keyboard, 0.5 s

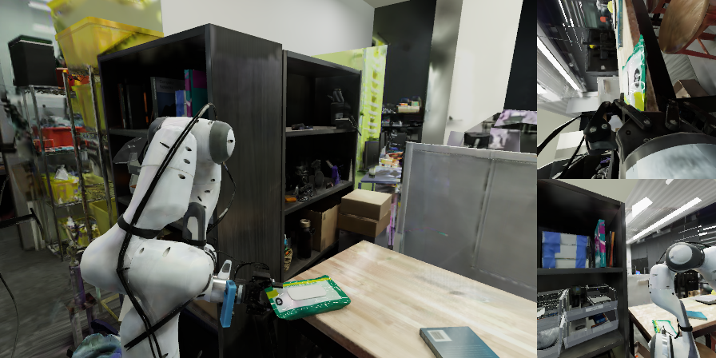R 36 584 824, 99 16 3, -16 99 0, 75. Camera 580, 0 23 97, 100 0 0

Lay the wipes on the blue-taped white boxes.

-
